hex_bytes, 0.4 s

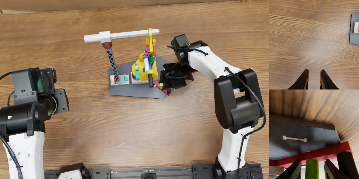R 84 868 316, -45 88 -17, 32 -2 -95, 30. L -265 664 202, -8 90 44, 98 0 18, 16. Camera 900, -3 94 33, 100 4 0

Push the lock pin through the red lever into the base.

80B7FF8068248177E2AC8800800800800800800D68
